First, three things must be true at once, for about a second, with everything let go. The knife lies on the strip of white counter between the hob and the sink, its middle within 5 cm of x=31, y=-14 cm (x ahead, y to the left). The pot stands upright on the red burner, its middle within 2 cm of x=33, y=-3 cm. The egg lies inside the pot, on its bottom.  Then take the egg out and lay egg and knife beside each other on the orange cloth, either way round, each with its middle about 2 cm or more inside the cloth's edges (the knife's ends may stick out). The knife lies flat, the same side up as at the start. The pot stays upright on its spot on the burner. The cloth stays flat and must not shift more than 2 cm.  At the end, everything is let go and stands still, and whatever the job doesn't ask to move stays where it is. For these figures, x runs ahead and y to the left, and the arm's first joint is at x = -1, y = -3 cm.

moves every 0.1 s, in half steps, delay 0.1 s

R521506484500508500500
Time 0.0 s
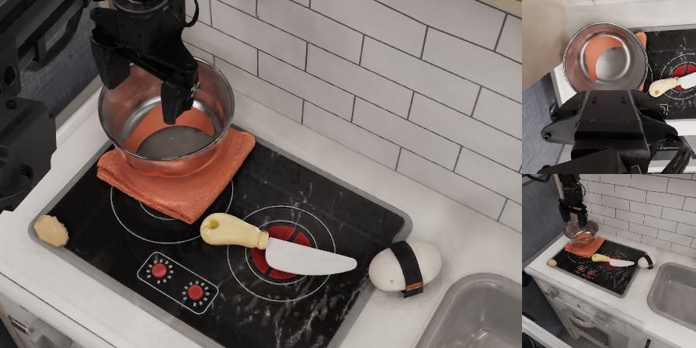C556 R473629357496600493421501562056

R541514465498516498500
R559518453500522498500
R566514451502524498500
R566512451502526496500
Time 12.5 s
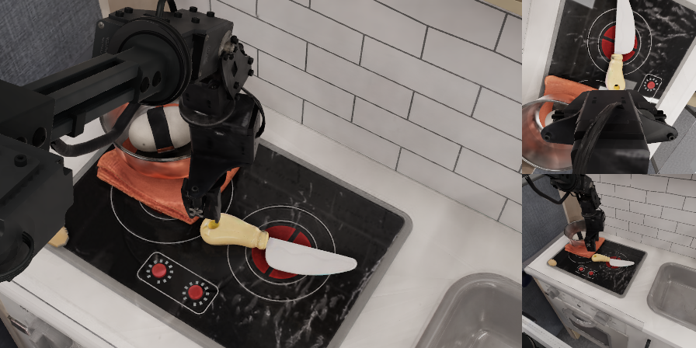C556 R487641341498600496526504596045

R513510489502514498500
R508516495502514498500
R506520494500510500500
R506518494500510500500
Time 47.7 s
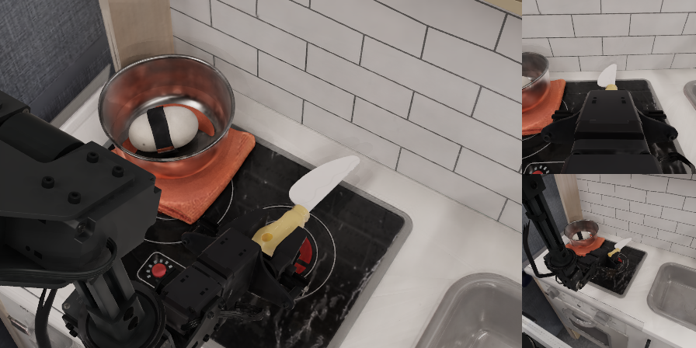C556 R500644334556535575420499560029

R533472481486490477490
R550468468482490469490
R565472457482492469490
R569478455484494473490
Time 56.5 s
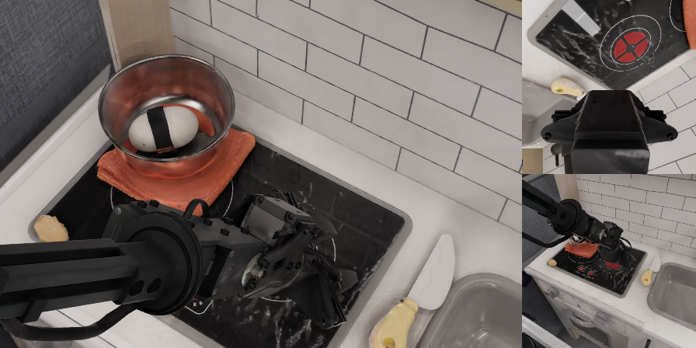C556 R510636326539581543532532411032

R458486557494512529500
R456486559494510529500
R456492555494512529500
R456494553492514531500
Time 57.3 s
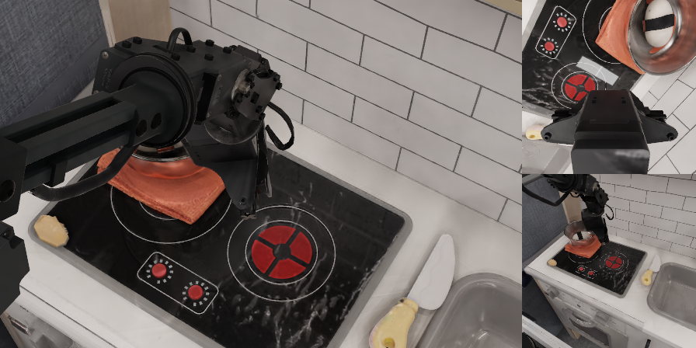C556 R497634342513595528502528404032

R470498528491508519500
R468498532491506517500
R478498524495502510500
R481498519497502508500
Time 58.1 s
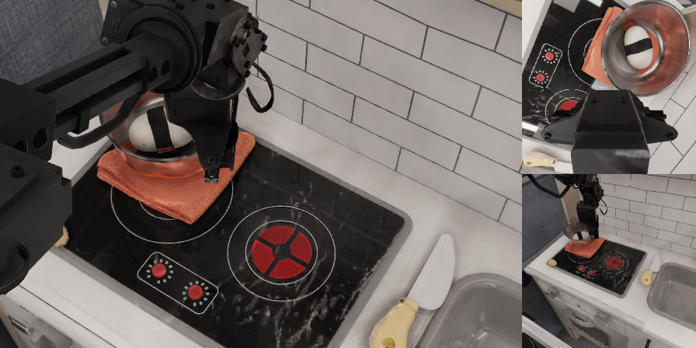C556 R490635348498598518490518402032

R481498517495502508500
R485496517496502506500
R489496511497546508500
R493494509495590510500
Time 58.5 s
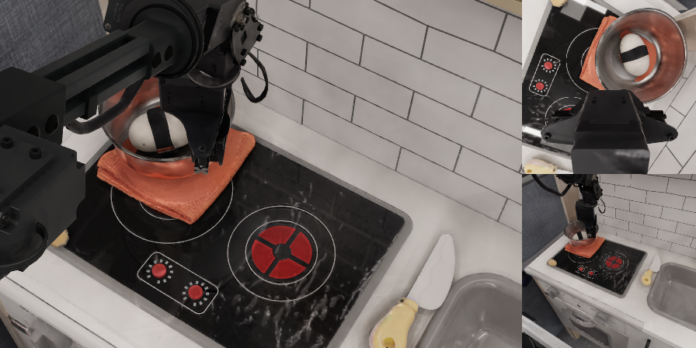C556 R488636350494599514480513403032

R494492506493604511500
R495492508493604511500
R495494508495602510500
R494494506495602510500
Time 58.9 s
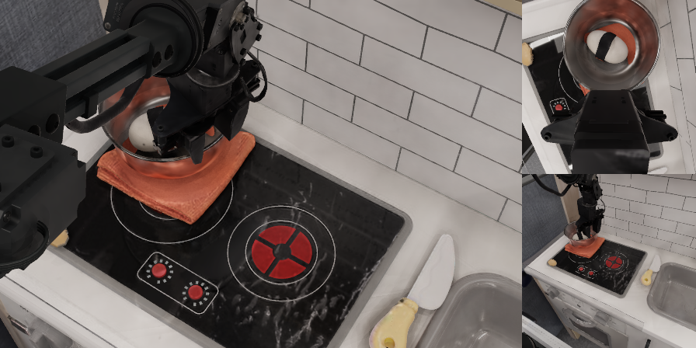C556 R486636350495599512412501453032

R494494506493602511500
R494494506493604511500
R496494506493602511500
R494494504493602511500
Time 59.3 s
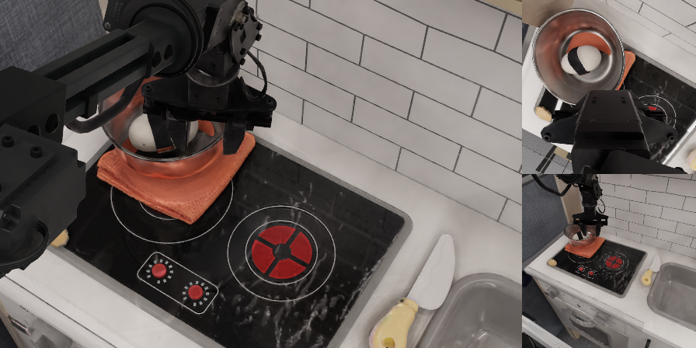C556 R485635350494599511405491530032

R494494506493602511500
R496494506495602510500
R496494506498558504500
R496494506500512500500
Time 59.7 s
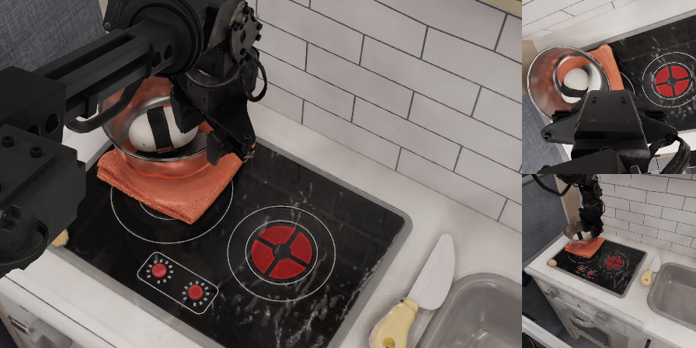C556 R485635351492599510444488582032

R494494506
R496492506
R496492506
R496494506
R498494504
R498496502
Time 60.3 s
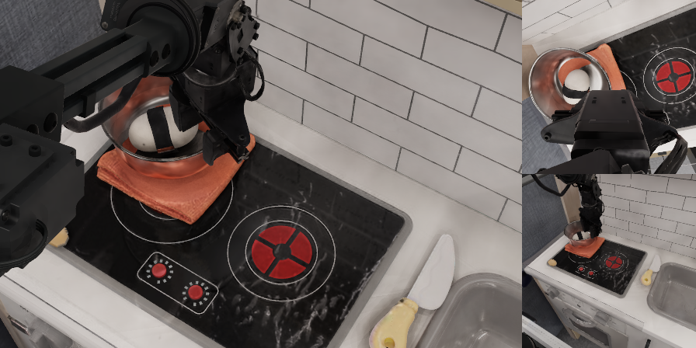C556 R484635351492599510444488582032

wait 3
R500516502
R502534502
R498544500
R494552498
R494544496
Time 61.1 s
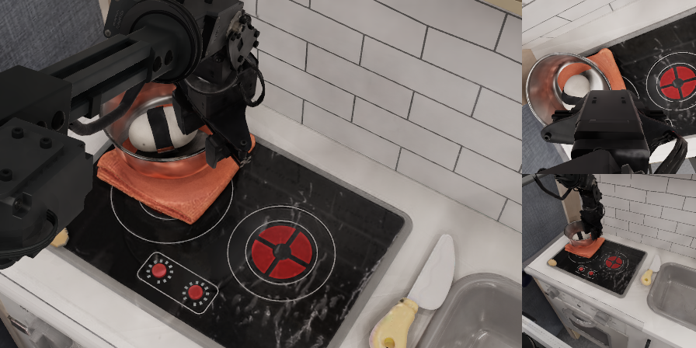C556 R484640353494599511444487582032

R494534496
R496520496500500502468
R498512496498500502468
R498508496498500502481
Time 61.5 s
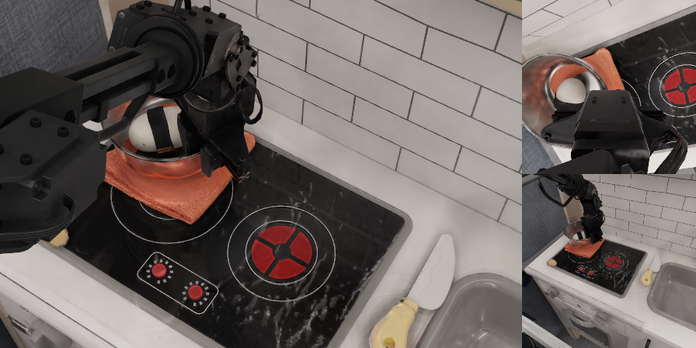C556 R484644353494599511443488581005

R498506496498500502495
R498508496498500502495
R498506496498500502495
R504494496
R510484495
R516468497
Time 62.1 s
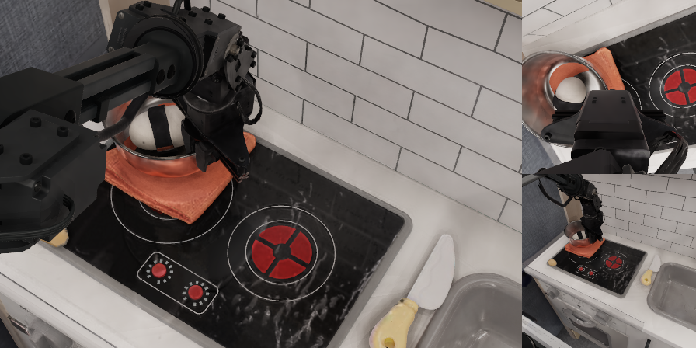C556 R484644353494599511443488581005

R520454494
R518466497
R514478501
R508484503
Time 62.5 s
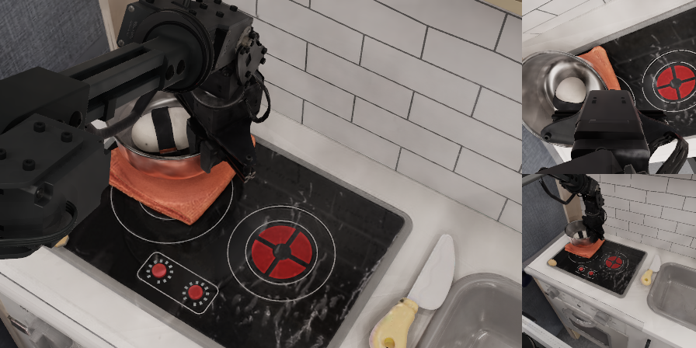C556 R485642351492599507444489582005

R506486504
R506486502
R506486502
R504488502
R502494502
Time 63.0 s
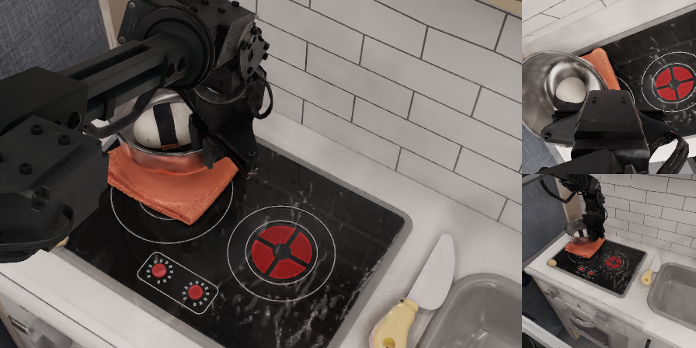C556 R486640351492599508443489582005

hold
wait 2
R515500487500492500495
R530502476500484500495
R545506462500482500495
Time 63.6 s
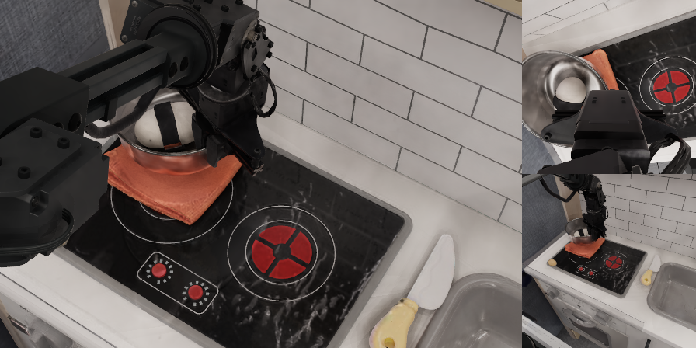C556 R488639350493599509437489577005

R555508454500480500495
R558510447498478502495
R560510445498476502495
R539508461498486502495
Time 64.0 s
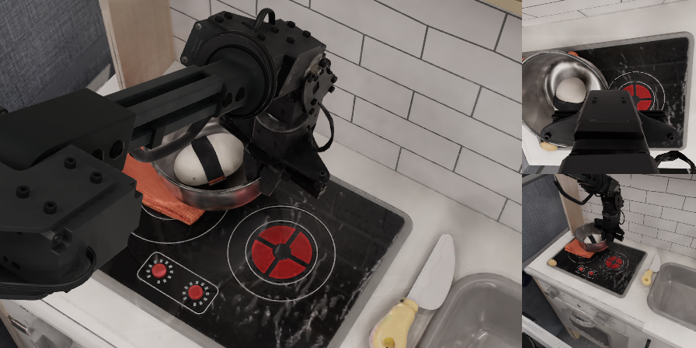C556 R500640341493599508422489562005

R539510461498488504495
R539514459498480504495
R533514465498486504495
R531516466498492502495
